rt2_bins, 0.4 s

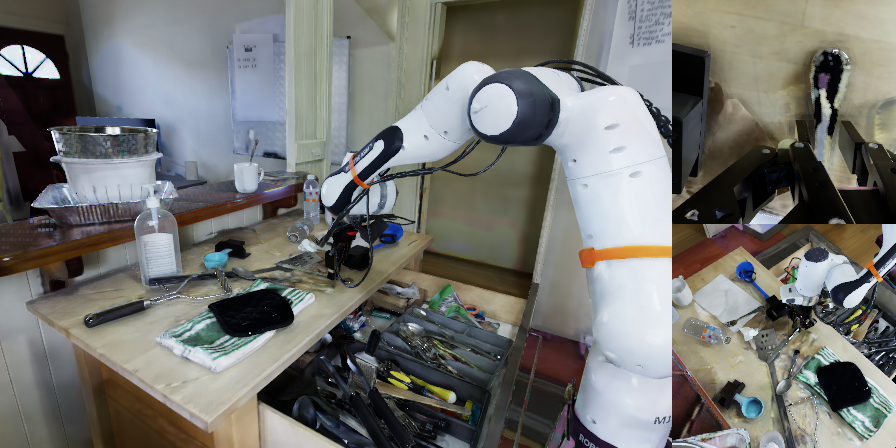R 663 -97 16, 19 6 -98, -32 95 -1, 28. Camera 15 626 464, 64 -71 -30, -74 -67 2

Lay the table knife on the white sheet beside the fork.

0 128 129 127 128 128 129 182
